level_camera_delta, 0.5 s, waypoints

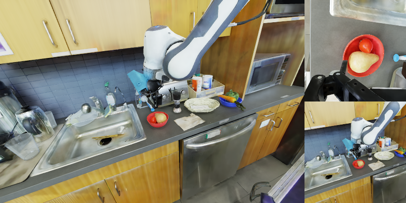R -33 262 538, -15 94 32, -39 -35 85, 86. Camera 451, -5 43 90, 99 12 0

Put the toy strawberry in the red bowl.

R506497494499500499499
